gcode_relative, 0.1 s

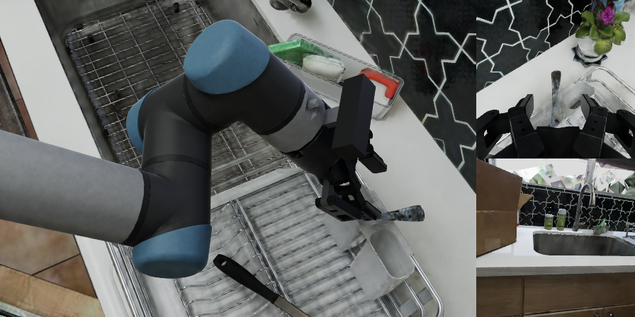R 724 -107 476, 59 -34 -73, -49 -87 0, 60. Camera 472 -361 1126, 13 46 -88, 96 -28 0

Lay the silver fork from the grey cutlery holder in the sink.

G91 G1 X3.0 Y-1.6 Z-3.1 A0.4 B0.9 C-1.3 S60.1
